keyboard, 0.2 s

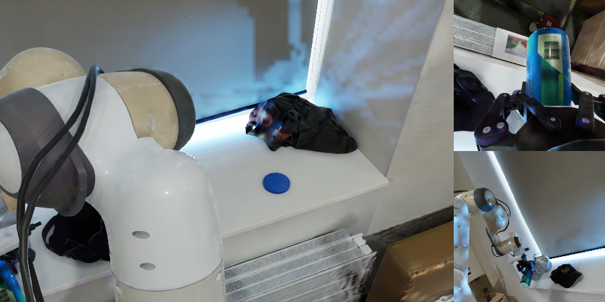R -477 802 507, 1 100 -8, -79 -4 -61, 73. Camera 907, 0 66 75, 100 0 0

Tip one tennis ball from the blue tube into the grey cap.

> x19
